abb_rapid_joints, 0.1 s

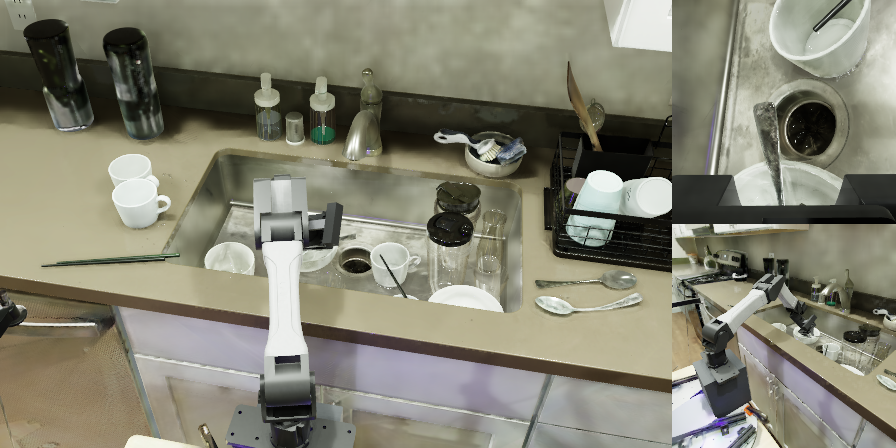R joints 16 162 118 -24 40 104, 582 83 -146, 44 -54 -71, -87 -5 -50, 24. Camera -551 -181 993, 72 14 -68, 19 -98 0
MoveAbsJ [15.5,162.0,117.8,-24.2,40.1,104.0], vmax, fine, tool0;
g_MoveTo 23.9;

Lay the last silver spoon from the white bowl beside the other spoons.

MoveAbsJ [15.4,162.3,118.5,-24.9,39.7,103.8], vmax, fine, tool0;
g_MoveTo 0.0;
